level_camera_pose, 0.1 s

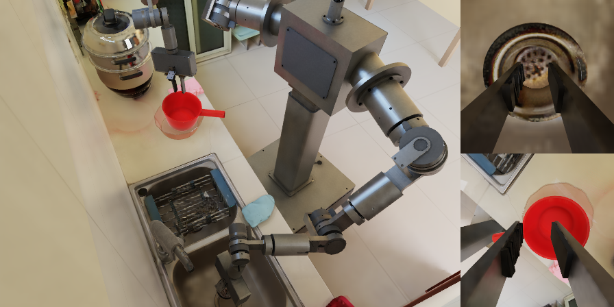R -206 958 1034, 6 98 -16, -93 12 35, 29. L -13 1318 347, -15 99 -4, -48 -4 88, 26. Base. Camera 1228, 0 80 59, 100 0 0
R448739508506598484407512535029 L497830337485599496452496588026 B500500500

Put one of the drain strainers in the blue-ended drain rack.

R448739508506598484407512535028 L498811340483598497450494587060
